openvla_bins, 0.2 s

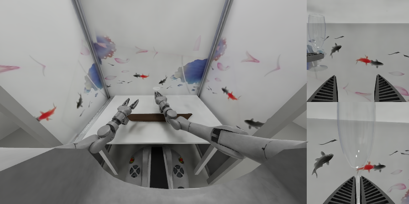R 28 -92 859, -29 -60 74, -96 16 -24, 9. L -176 -16 746, 28 -61 74, -95 -10 28, 80. Base. Camera 577, -1 -83 -55

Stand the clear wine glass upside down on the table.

128 131 130 128 128 128 9 128 128 128 130 125 132 169 128 128 128
